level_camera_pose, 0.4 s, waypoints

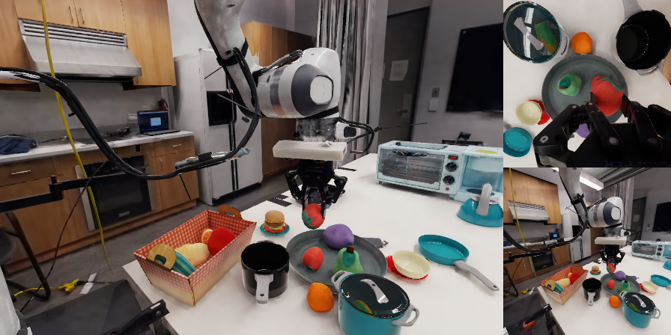R 138 258 536, 0 100 -2, -86 1 51, 40. Camera 433, -1 26 96, 100 3 0
R534565384500600498414501551040

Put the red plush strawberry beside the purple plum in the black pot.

R504565375499600500452499588000
